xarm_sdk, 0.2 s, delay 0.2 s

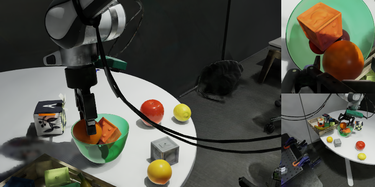R 665 -42 96, -20 16 -97, -71 65 26, 88. Camera 197 559 576, 42 -79 -45, -88 -47 0
arm.set_servo_cartesian([664.7, -42.2, 96.0, 165.1, -0.7, -132.2])
arm.set_gripper_position(850)

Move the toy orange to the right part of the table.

arm.set_servo_cartesian([666.9, -41.0, 84.7, 166.3, -0.5, -132.2])
